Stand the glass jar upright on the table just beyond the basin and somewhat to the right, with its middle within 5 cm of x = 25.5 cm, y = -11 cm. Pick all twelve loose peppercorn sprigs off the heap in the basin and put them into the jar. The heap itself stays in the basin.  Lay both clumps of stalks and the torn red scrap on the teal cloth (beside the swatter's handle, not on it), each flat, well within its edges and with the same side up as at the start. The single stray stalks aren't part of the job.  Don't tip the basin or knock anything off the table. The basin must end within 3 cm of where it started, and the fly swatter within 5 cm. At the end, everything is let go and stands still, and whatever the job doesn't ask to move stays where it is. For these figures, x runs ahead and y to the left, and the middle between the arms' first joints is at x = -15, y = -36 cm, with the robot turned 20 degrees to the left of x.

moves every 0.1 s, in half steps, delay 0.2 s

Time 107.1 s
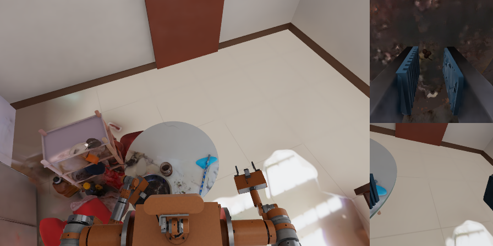C556 R580802373494536593594471517089e608784229 L422858340519598493447504415020e398800270

L501502501500496500500
L504506501497490500500
L506508500496488499500
L504506501497490500500
L504506501
L503508500
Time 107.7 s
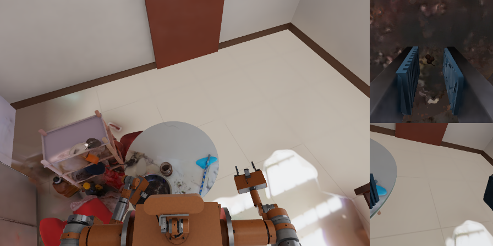C556 R580802373494536593594471517089e608784229 L424859340520598493451503413020e400800270

L503508500
L503508500
L500506500
L500506500
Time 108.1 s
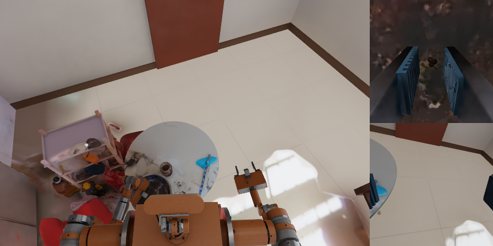C556 R580802373494536593594471517089e608784229 L424860341520598493452503412020e401800270

L500500500
L500500500
hold
hold
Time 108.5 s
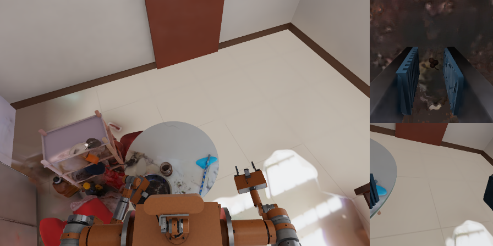C556 R580802373494536593594471517089e608784229 L424861342520598493452504412020e401800270

L500500500500500500487
L500500500500500500487
L500500500500500500495
hold
hold
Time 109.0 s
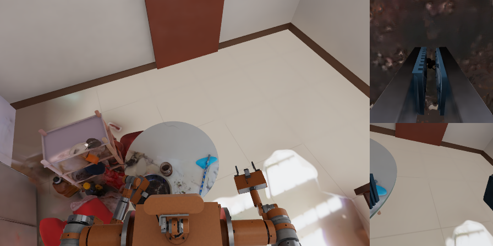C556 R580802373494536593594471517089e608784229 L424861342520598493452504412007e401800270

hold
L500500500500500500506
hold
L499490501
L496480502
L521464531502500504500
L544452558503500508500
L556446569504500507500
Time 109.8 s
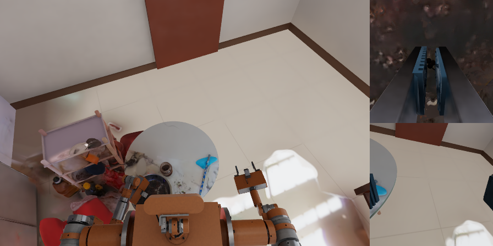C556 R580802373494536593594471517089e608784229 L424858342519598492453502412007e402800272

L553446569504500507500
L553448569504500507500
L553448569504500507500
L556446569504500507500
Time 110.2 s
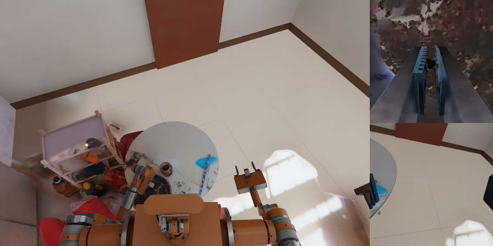C556 R580802373494536593594471517089e608784229 L435847356513599495453502412007e411797286

L554446568505500510500
L554446568505500510500
L553446569504500507500
L551446568503500508500
